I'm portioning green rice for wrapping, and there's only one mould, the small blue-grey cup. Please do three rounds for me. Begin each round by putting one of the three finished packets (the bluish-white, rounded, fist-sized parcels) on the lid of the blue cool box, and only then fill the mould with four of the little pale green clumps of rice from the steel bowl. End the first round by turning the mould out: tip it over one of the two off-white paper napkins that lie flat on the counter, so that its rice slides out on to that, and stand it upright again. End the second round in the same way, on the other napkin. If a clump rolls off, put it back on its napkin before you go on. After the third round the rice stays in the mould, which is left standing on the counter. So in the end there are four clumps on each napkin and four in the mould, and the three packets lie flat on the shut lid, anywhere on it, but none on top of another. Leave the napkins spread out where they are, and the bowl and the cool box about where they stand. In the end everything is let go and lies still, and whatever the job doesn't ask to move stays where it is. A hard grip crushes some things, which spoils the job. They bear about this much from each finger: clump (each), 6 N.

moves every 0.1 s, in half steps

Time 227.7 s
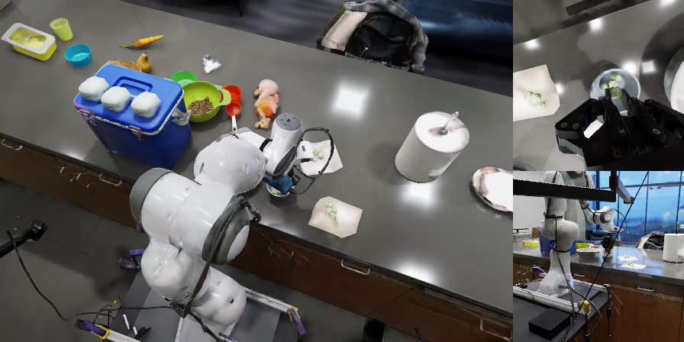C559 R519767397500600500420500560025e469637311

hold
hold
hold
hold
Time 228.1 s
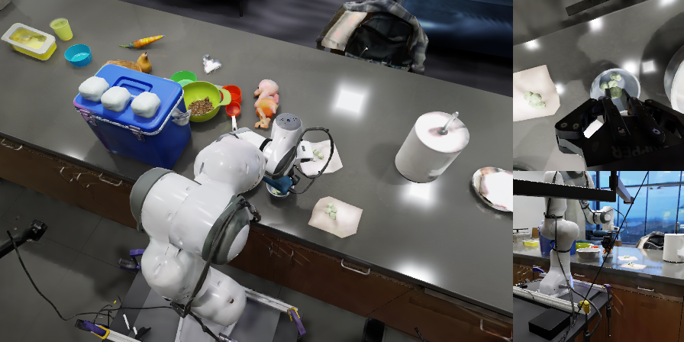C559 R519767397500600500421500561025e469637311

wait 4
R498516498
R498536498
R498552498
R498564498
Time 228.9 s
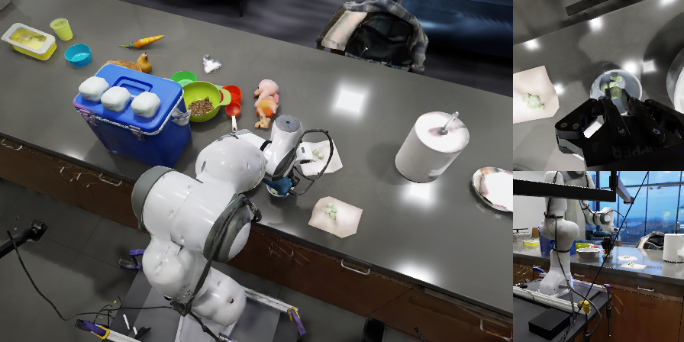C559 R519770397500600500421500561025e470637312

R498552500500500500508
R498536500500500500508
R500520502500500500507
R500510502
